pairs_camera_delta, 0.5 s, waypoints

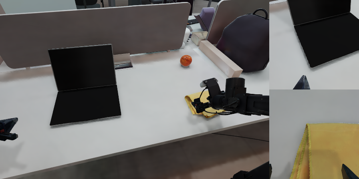R 311 55 722, -26 3 97, 94 -23 26, 88. L -403 104 517, 18 -28 94, 98 12 -16, 0. Camera 605, 0 -73 -68

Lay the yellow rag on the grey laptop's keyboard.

R: position x=-2 y=+28 z=+43 rotation rx=-0.2 ry=+2.9 rz=+2.1 grip=+1 | L: position x=+0 y=-1 z=+0 rotation rx=+0.1 ry=+0.0 rz=+0.0
